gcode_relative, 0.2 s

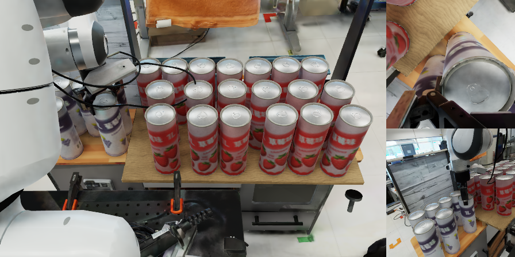R 585 119 194, -1 0 -100, -71 70 1, 79. Camera -131 -209 908, 66 6 -75, 5 -100 -4

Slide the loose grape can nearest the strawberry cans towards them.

G91 G1 X1.1 Y1.1 Z1.5 A0.2 B-0.1 C0.0 S70.9
